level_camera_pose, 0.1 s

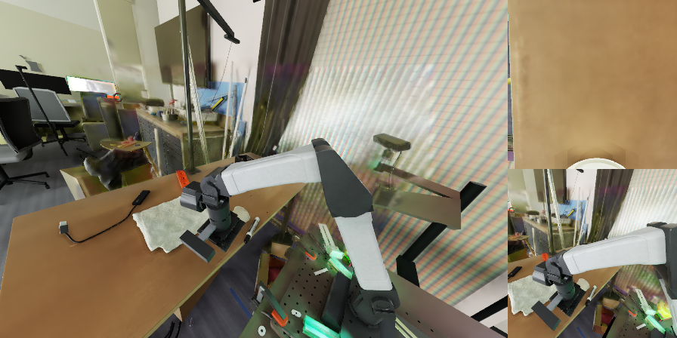R -30 408 366, 6 97 23, -88 -6 48, 56. Camera 438, 5 43 90, 99 -12 0
R493602341506597523412494548056

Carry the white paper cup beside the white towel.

R489602343500597525412488547074
